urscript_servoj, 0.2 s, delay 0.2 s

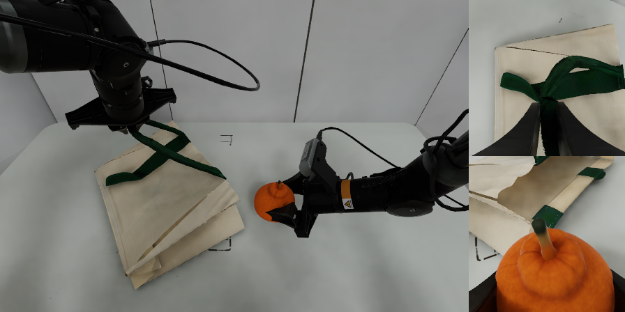R joints 7 119 -43 -73 -53 21, 334 -85 69, 29 82 -50, 93 -36 -5, 66. L joints -31 102 -78 36 60 -77, 396 194 216, 47 29 -83, 49 -87 -3, 13. Camera 15 -12 496, 73 2 -69, 2 -100 -1
servoj([0.1163, 2.0757, -0.7446, -1.2692, -0.9286, 0.3676]) # right
rq_move(86) # right
servoj([-0.5348, 1.7835, -1.3622, 0.6244, 1.0507, -1.3404]) # left
rq_move(222) # left

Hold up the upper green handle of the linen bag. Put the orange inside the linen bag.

servoj([0.1101, 2.2502, -1.1244, -1.5063, -0.9889, 0.6016]) # right
rq_move(100) # right
servoj([-0.5574, 1.7570, -1.4984, 0.6006, 1.1708, -1.2573]) # left
rq_move(237) # left
